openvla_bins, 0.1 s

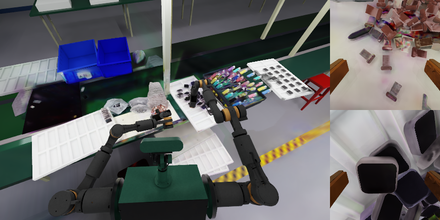R 225 -62 1228, 6 38 92, 14 -92 37, 72. L -59 54 1184, -26 9 96, 90 -35 27, 72. Camera 1001, 0 -62 -79

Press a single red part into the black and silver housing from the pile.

128 128 128 128 128 128 255 128 128 128 128 128 128 255
